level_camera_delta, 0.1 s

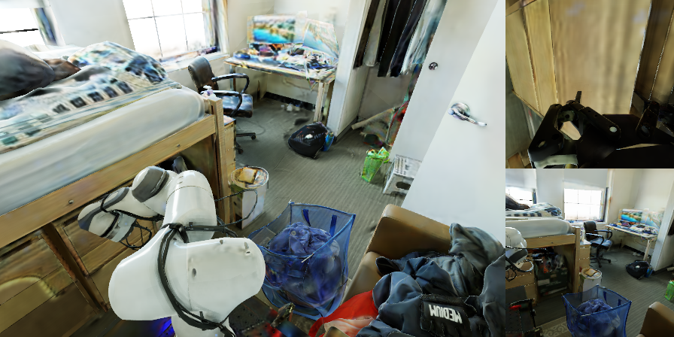R -664 861 852, -68 56 47, -46 -83 32, 89. Camera 1526, 0 59 81, 100 0 0

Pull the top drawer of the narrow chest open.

R496509507501501501501
